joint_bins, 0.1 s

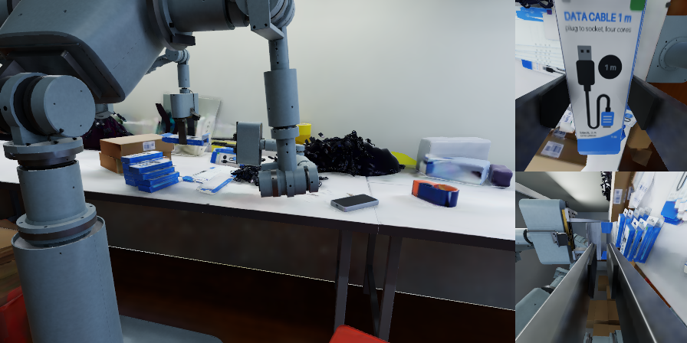R joints -44 84 -105 87 -81 76 -6, 410 -84 188, -1 100 3, 1 3 -100, 12. L joints -23 96 -17 -87 -65 107 4, 416 36 186, 1 1 -100, -100 -1 -1, 62. Camera -647 -542 382, 93 26 -26, 27 -96 0

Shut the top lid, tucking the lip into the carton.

130 127 127 131 127 127 134 13 128 128 128 128 128 128 128 139
